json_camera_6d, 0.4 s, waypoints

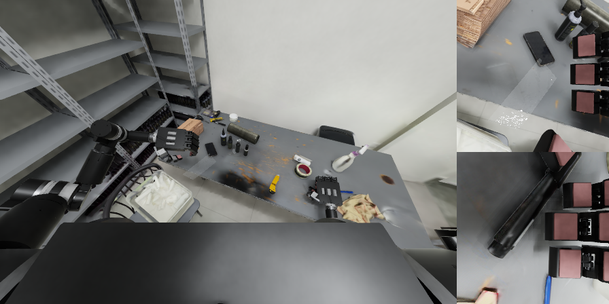R 604 253 890, -43 -29 86, 87 -39 30, 14, tips -21 93 158, -29 119 148, -41 124 111, -37 142 85. L -247 17 735, 41 89 20, -66 44 -61, 52, tips -23 -98 157, -27 -151 165, -32 -172 141, -32 -191 113. Base. Camera 867, 1 -61 -79
{"right": {"position": [0.604, 0.253, 0.890], "rotation": [-0.247, -0.872, -0.422, 0.871, -0.390, 0.299], "gripper": 0.014, "thumb": [-0.021, 0.093, 0.158], "index": [-0.029, 0.119, 0.148], "middle": [-0.041, 0.124, 0.111], "ring": [-0.037, 0.142, 0.085]}, "left": {"position": [-0.247, 0.017, 0.735], "rotation": [0.627, -0.122, -0.769, -0.661, 0.440, -0.608], "gripper": 0.052, "thumb": [-0.023, -0.098, 0.157], "index": [-0.027, -0.151, 0.165], "middle": [-0.032, -0.172, 0.141], "ring": [-0.032, -0.191, 0.113]}, "base": [0.000, 0.000, 0.000]}

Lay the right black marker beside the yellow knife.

{"right": {"position": [0.566, 0.226, 0.864], "rotation": [-0.074, -0.926, -0.371, 0.966, -0.158, 0.203], "gripper": 0.013, "thumb": [-0.022, 0.093, 0.159], "index": [-0.030, 0.119, 0.148], "middle": [-0.041, 0.123, 0.111], "ring": [-0.037, 0.141, 0.085]}, "left": {"position": [-0.247, 0.017, 0.735], "rotation": [0.626, -0.123, -0.770, -0.661, 0.440, -0.608], "gripper": 0.052, "thumb": [-0.023, -0.099, 0.157], "index": [-0.027, -0.151, 0.165], "middle": [-0.032, -0.172, 0.141], "ring": [-0.032, -0.190, 0.113]}, "base": [0.000, 0.000, 0.000]}
